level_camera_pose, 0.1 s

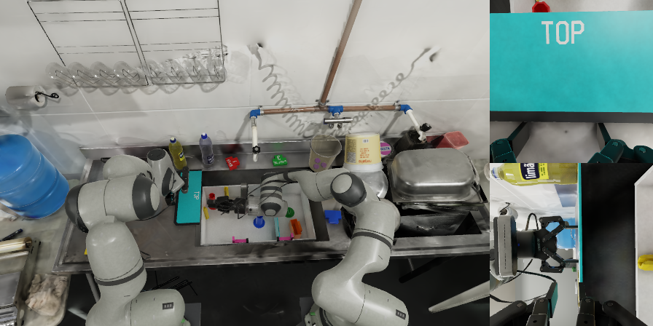R -161 1229 610, -100 0 8, 0 100 0, 30. L -341 1248 659, 0 100 0, 5 0 -100, 84. Camera 1250, 0 83 56, 100 0 0
R460807402400500508500600500030 L415812415500600500505500400084

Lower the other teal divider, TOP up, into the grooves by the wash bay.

L419812415500600500505500400084
